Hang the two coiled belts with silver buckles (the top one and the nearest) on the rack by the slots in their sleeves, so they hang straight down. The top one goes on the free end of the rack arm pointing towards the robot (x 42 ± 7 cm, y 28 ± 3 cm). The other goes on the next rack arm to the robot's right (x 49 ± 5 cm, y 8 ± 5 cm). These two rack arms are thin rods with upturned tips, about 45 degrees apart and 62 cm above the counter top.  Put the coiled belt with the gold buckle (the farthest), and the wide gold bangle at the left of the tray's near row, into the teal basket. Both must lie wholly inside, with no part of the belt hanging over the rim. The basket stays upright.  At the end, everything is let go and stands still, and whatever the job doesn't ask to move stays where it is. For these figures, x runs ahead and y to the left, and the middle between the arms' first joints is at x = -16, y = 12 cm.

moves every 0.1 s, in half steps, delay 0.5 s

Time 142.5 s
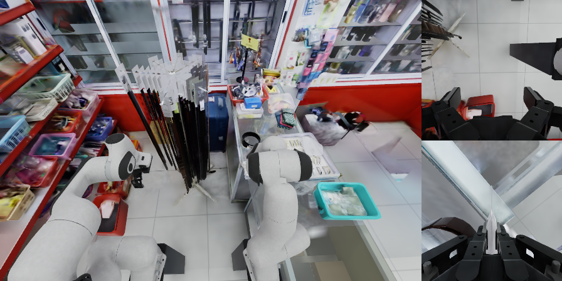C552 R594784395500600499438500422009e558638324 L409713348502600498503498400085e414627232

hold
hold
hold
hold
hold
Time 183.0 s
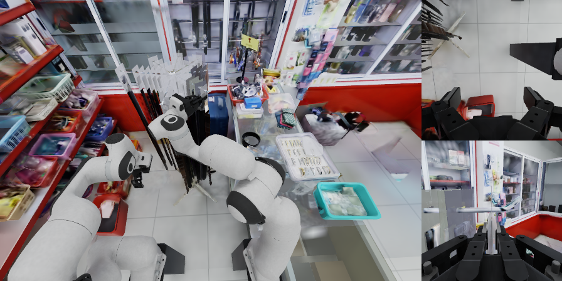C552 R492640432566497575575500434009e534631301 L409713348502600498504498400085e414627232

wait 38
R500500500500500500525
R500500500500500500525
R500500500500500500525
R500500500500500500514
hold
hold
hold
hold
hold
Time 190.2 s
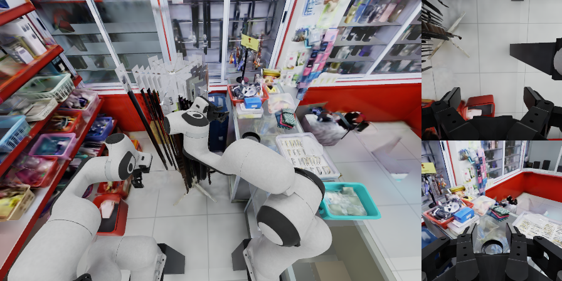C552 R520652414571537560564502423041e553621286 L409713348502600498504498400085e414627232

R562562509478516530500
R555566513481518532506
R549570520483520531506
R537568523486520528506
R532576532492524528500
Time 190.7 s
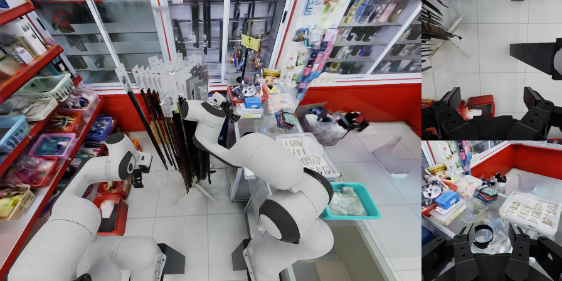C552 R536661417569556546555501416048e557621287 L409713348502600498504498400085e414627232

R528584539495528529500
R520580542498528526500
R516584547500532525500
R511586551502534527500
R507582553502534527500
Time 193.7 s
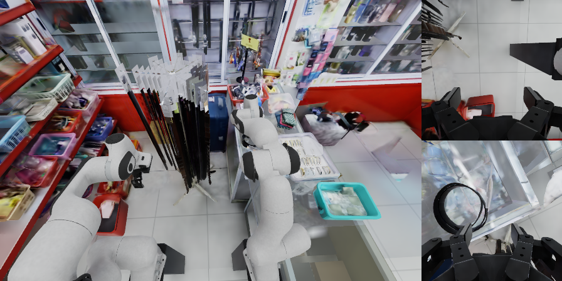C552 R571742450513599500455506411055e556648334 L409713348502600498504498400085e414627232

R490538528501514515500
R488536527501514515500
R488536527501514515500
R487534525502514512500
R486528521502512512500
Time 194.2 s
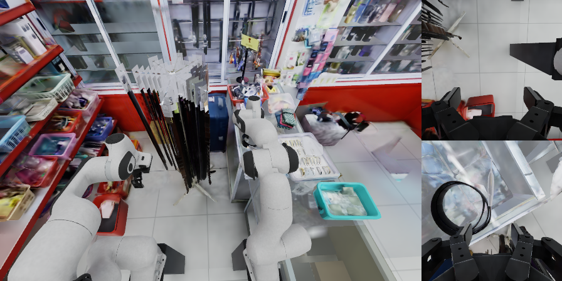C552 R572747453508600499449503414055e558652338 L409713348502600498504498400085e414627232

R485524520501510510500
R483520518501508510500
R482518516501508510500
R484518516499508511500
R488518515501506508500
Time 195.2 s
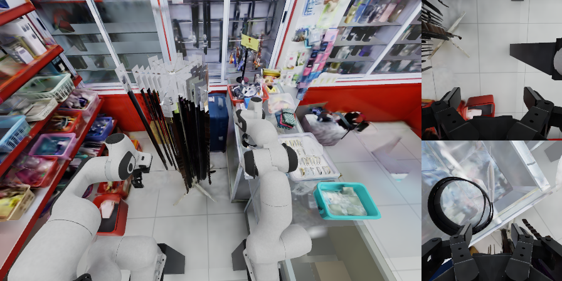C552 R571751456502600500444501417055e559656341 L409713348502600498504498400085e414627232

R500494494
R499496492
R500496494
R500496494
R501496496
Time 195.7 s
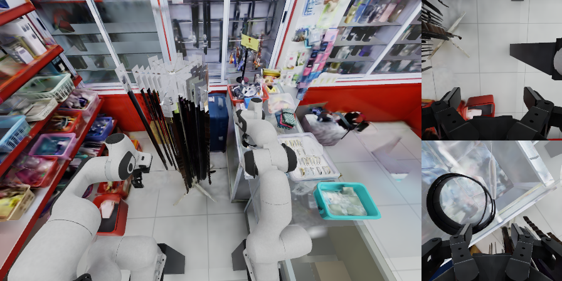C552 R570753458501600500442501418055e560658342 L409713348502600498504498400085e414627232

R501496496
R501496496
R501496496
R501496496
R501496496
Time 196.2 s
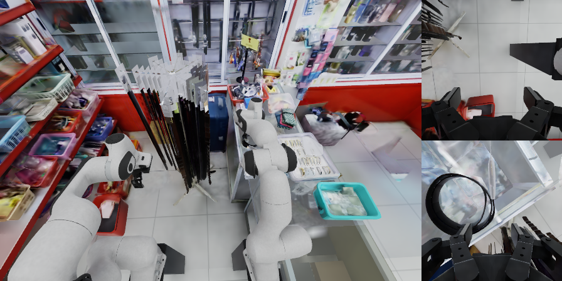C552 R570753458501600500442500418055e560658342 L409713348502600498504498400085e414627232

R501498496
R501498496
R501500496
R501502496
R501502496
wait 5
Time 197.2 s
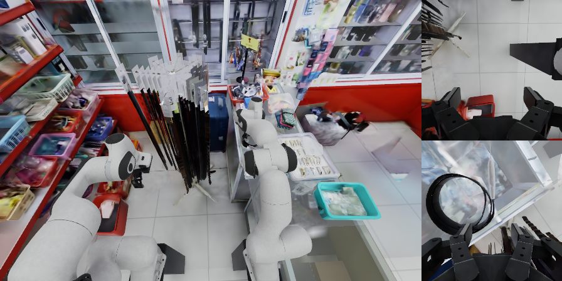C552 R570752457500600500442500418055e560658342 L409713348502600498504498400085e414627232

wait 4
R506530504500498500500
R510560505500496500500
R511566507
R512586511502494499500
R514598516503492501500
R512584517501492502500
R508584518501494502500
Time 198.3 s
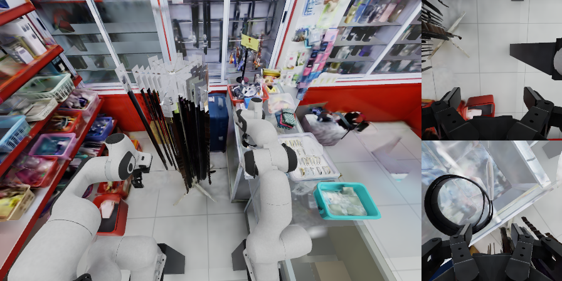C552 R570753456501600499442500418055e560658342 L409713348502600498504498400085e414627232

R504576520
R501560521
R499556522502498506500
R497552522502498506500
R497548522503498508500
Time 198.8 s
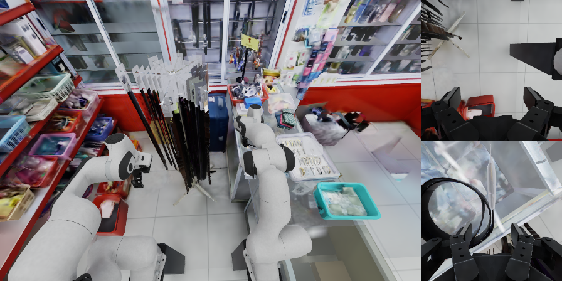C552 R573767455503600498445500417055e560662344 L409713348502600498504498400085e414627232

R497542524504498507500
R497538524504498507500
R497536524503500508500
R497536522502500506500
R497534522503500508500
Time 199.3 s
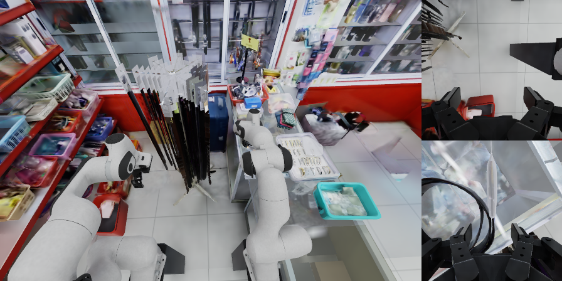C552 R573775455503600498445500416055e560666346 L409713348502600498504498400085e414627232

R496534525503500508500
R496536525503500508500
R496530525503500508500
R496526525503498508500
R496522525503498508500
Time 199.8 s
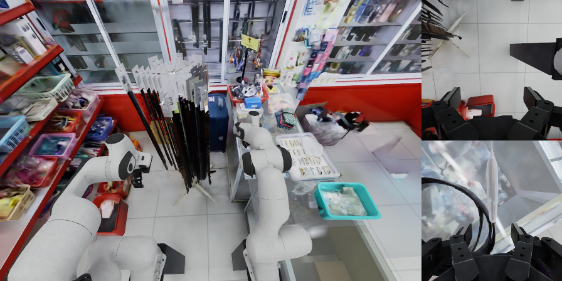C552 R573779455504600498445501416055e560668347 L409713348502600498504498400085e414627232

R496518525504500507500
R496518525504500507460
R496518525502500506460
R497516522502498506460
R499510522501498504463
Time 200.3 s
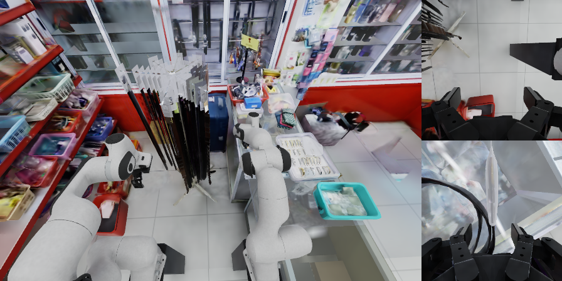C552 R573781455503600498445500416055e560669348 L409713348502600498504498400085e414627232

R499502515503500501476
R497494509500500500490
R494492502
R495492497
R497492497
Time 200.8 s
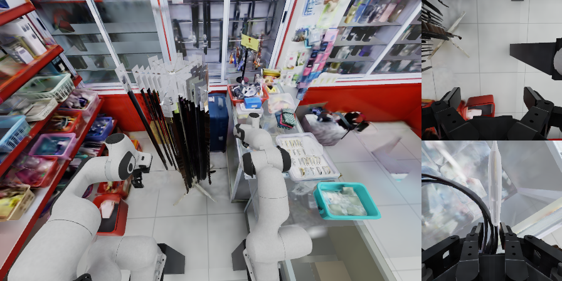C552 R573784457501600499446500416010e561671349 L409713348502600498504498400085e414627232

R501492496
R501494496
R501494496
R501494496
R501494496
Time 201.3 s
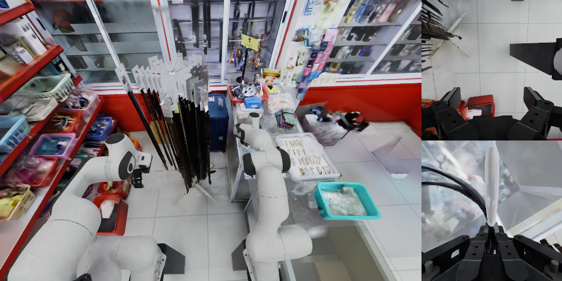C552 R573784458500600500446500416005e561674349 L409713348502600498504498400085e414627232

R501494496
R501496496
R501496496
R501496496
R501496496
R501496496
R503496497
R503498497
R503500495
R501500496
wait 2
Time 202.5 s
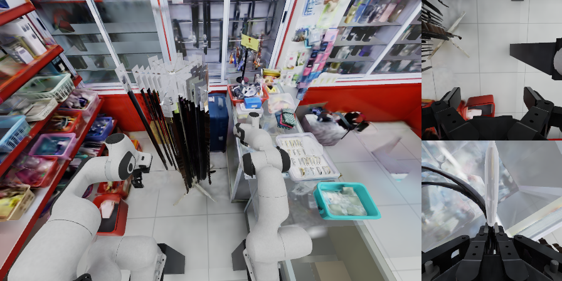C552 R573784458500600499446500416005e561673349 L409713348502600498504498400085e414627232

hold
hold
hold
hold
R501476502
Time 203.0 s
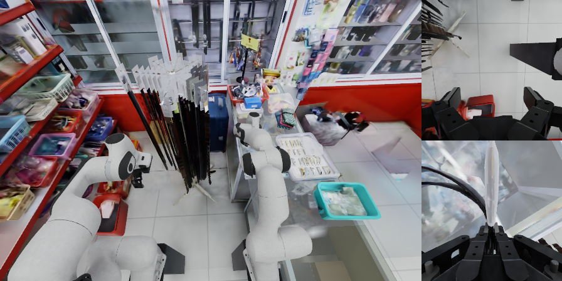C552 R573784457501600499445499416005e561673349 L409713348502600498504498400085e414627232

R501452502
R503412497497498503496
R507380489490498508496
R519360475484494509496
R530352469481492513496
R548356459481486513496
R560364451481482513496
R568404444487480511496
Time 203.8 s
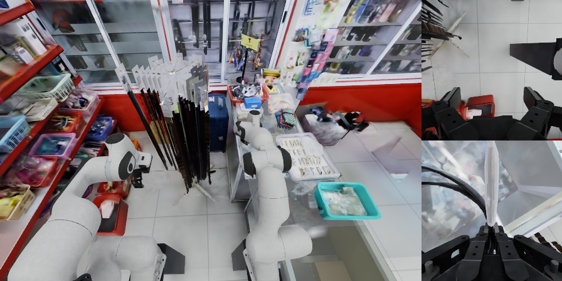C552 R573775457500600498445498416005e562668347 L409713348502600498504498400085e414627232

R571442441494478506496
R561474444497480503496
R560496434498478501496
R561504429498478501496
R565504428500476500496
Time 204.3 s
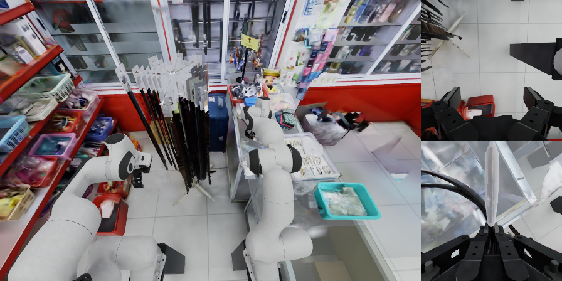C552 R580747448493599486450484415005e566658342 L409713348502600498504498400085e414627232

R553500444502482499496
R555496444504482499496
R559496443504480499496
R565496436504476499496
R555496448502480499496
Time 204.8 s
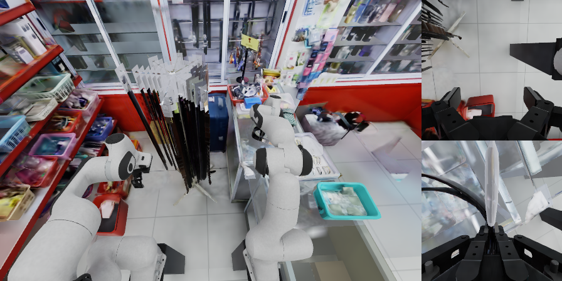C552 R590744439493598483458481411005e570650336 L409713348502600498504498400085e414627232

R556496446502480499496
R560494444504480499496
R567496440504478499496
R556496452504482499496
R559494449504480499496
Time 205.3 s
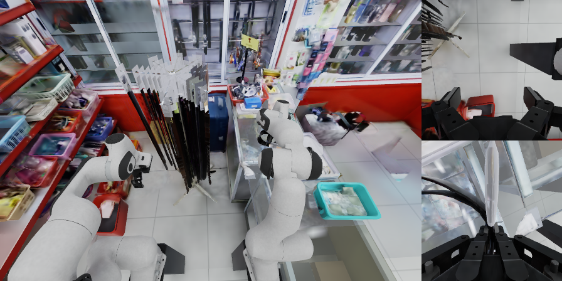C552 R601744426494598482467481408005e572642329 L409713348502600498504498400085e414627232

R563494448503478497496
R569494441503476497496
R556492454504482499496
R558492451504482499496
R563490450506480498496
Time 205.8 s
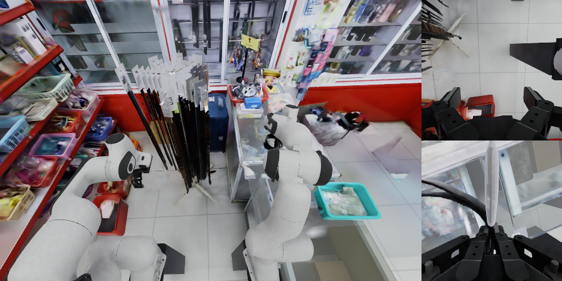C552 R611744415495598481475481405005e575637322 L409713348502600498504498400085e414627232

R570492443505476496496
R559492455503480497496
R560490453503480497496
R563490450503480497496
R570490445503476497496
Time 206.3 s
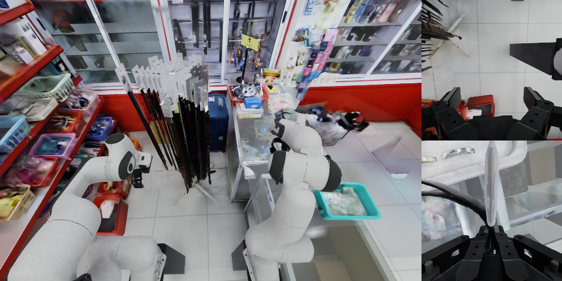C552 R621744404496598481483481403005e577633317 L409713348502600498504498400085e414627232

R560490457503480497496
R563490454504480499496
R566490451505480496496
R574490444505478496496
R561488457503482497496
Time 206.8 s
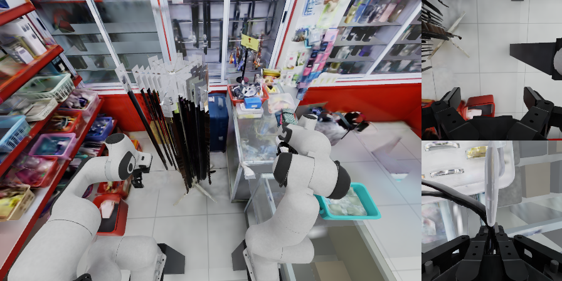C552 R631745393498598481493481402005e578630311 L409713348502600498504498400085e414627232

R563488454503480497496
R567486453503478497496
R575488446503476497496
R563488456503480497496
R567488453503482495496
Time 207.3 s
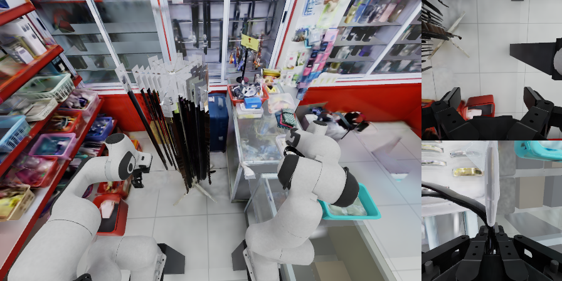C552 R640745383499598481501481402005e580628307 L409713348502600498504498400085e414627232

R570486451503480495496
R577486445503478495496
R564486458503480497496
R567486453503480497496
R570486450503478495496
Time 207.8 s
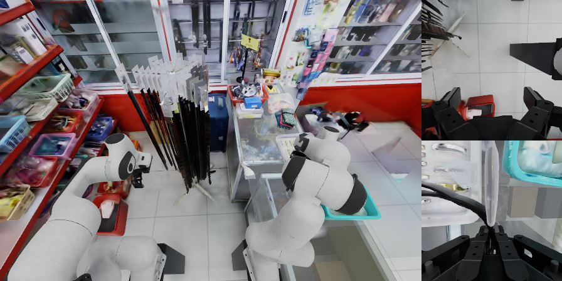C552 R651745371500598481510481402005e582627302 L409713348502600498504498400085e414627232

R578486443503476495496
R565486455503480495496
R568484452503482495496
R572484451503480495496
R579484445503478495496
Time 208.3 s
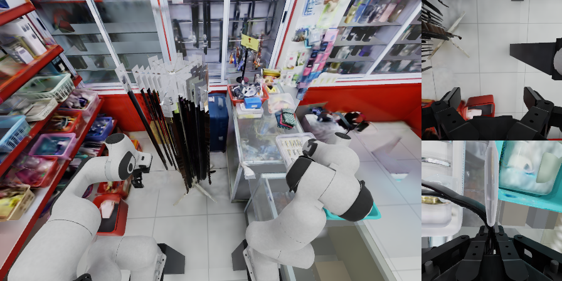C552 R661745361501598482519482404005e584626299 L409713348502600498504498400085e414627232

R569484454503480495496
R570488451501480496496
R573490448500478494496
R580494442500478494496
R571494453500482494496
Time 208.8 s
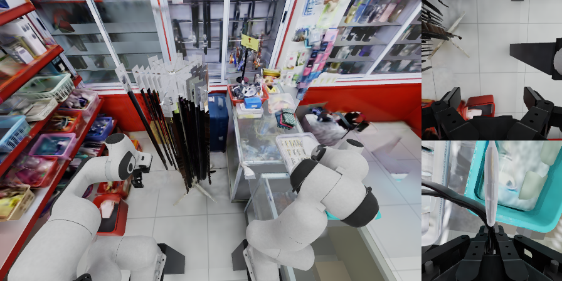C552 R671745350503598483528483406005e586626297 L409713348502600498504498400085e414627232

R574494450500480494496
R580494448498478494496
R588494441498476494496
R577496453499482496496
R583498451499482496496
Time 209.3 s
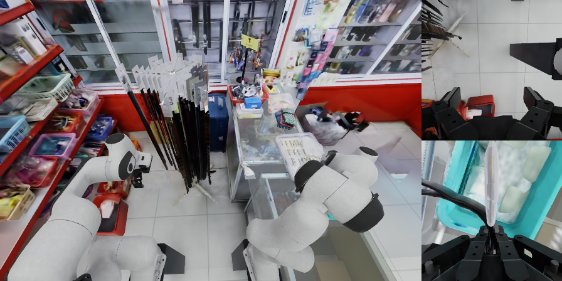C552 R681745339504599484536484408005e588626294 L409713348502600498504498400085e414627232

R587500452499480496496
R589500458498480494496
R590502460499482496496
R584502468497486497496
R578502476497486497496
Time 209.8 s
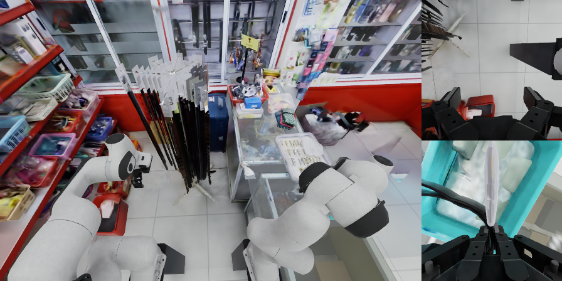C552 R689744328506599485544484412005e590626292 L409713348502600498504498400085e414627232

R571504485499488496496
R565504491499490498496
R561504493499490498496
R559502493499492498496
R557502494499492498496
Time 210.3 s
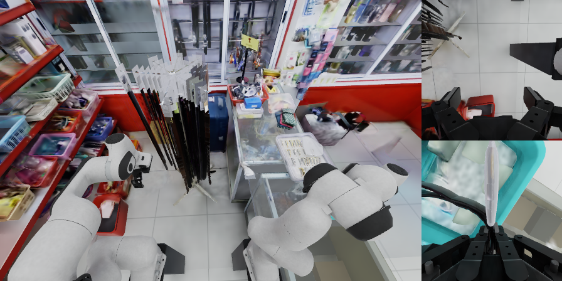C552 R697743318508599485552483416005e593627291 L409713348502600498504498400085e414627232

R556502496499492498496
R554502497499492498496
R554502497501492497496
R549502501501494497496
R545502502499494496496
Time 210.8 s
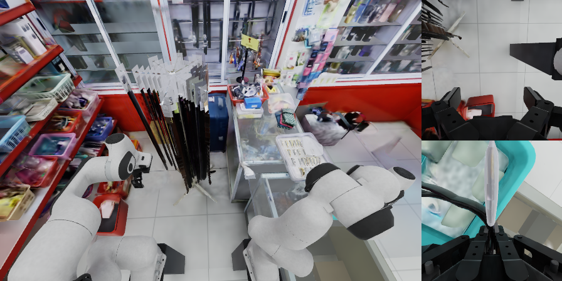C552 R701744314508599485554483418005e595628292 L409713348502600498504498400085e414627232

R544502505499496496496
R542502507499494496496
R542504507499494496496
R540504508
R538504506
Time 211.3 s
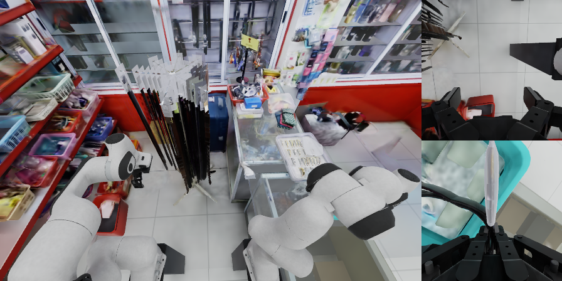C552 R703744312508599486556484419005e596628292 L409713348502600498504498400085e414627232

R530502507
R519500506
R508498506
R497496505
R492494503
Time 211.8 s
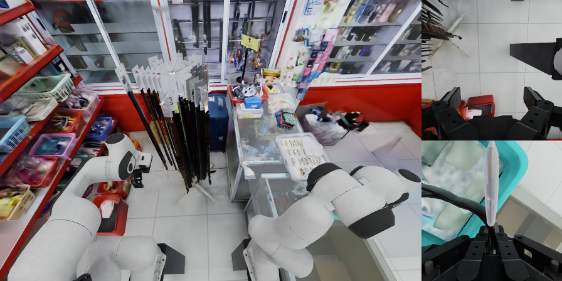C552 R705744313510598486557483420005e597629293 L409713348502600498504498400085e414627232

R491494499
R491494499
R491494499
R491494499
R491494499
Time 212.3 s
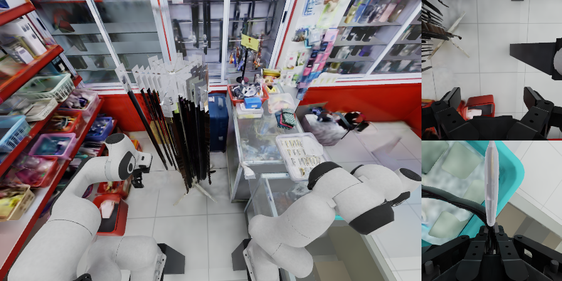C552 R709745314511598485558482420005e599631295 L409713348502600498504498400085e414627232

R491494499
R491494499
R491496499
R491498499
R493500498
R496502499
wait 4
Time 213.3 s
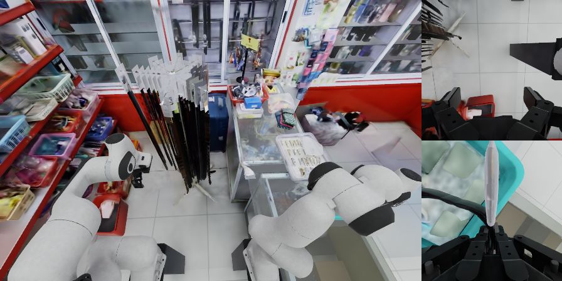C552 R709744313511598486558482420005e599630294 L409713348502600498504498400085e414627232

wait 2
R498504501
R492508501500502500496
R488510502
R486512502
R489514504
R492516503
R497518503
R499518504
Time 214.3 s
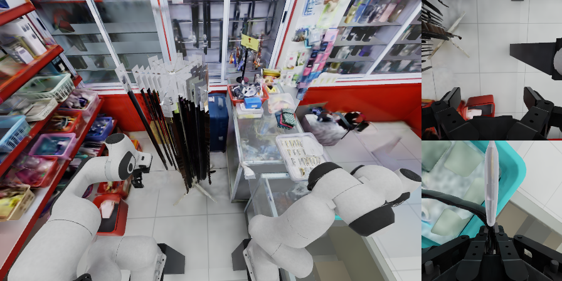C552 R708745313510598486558483420005e599630294 L409713348502600498504498400085e414627232

R502520506
R504522505
R506524504
R509526503
R511528507501504496496
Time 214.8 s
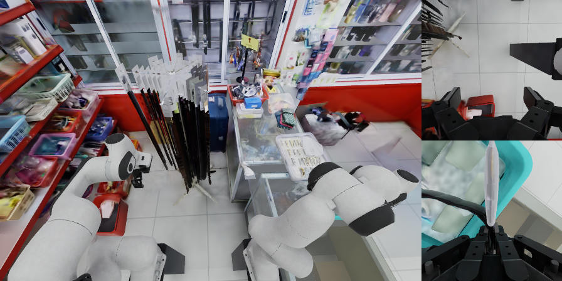C552 R705747313509599486558483421005e599630294 L409713348502600498504498400085e414627232

R512528511501504496496
R513530515501504496496
R515528518499504496496
R513526521499506496496
R514524523499506496496
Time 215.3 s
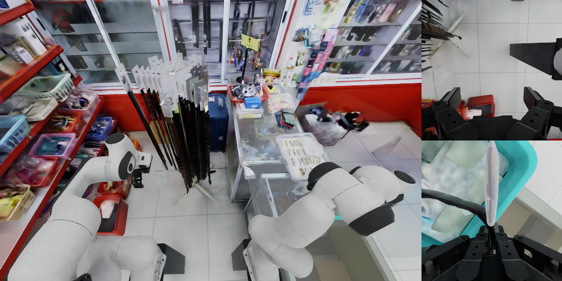C552 R704749313509599486559484421005e599630295 L409713348502600498504498400085e414627232

R516520522499504496496
R518520523499504496496
R519518525498504494496
R520518527498504494496
R520518527498504494496
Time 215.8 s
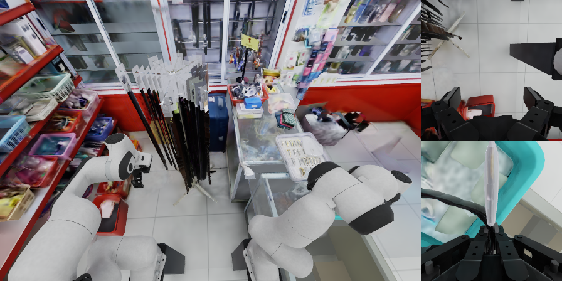C552 R703751315508599486559484420005e599630295 L409713348502600498504498400085e414627232

R520520527498504494496
R520522529496504495496
R520522529496504495496
R521522527497504497496
R522526522
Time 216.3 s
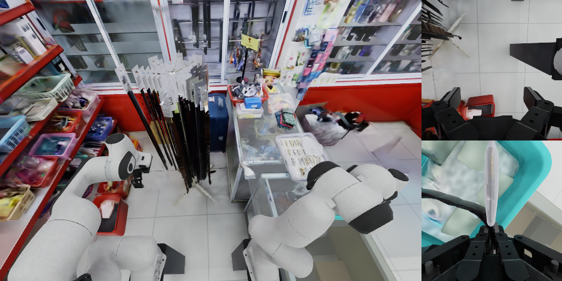C552 R702751319508599487558485420005e599630296 L409713348502600498504498400085e414627232

R521530520501504497496
R520530516
R520532516502504499496
R521534514
R523536513502502499496
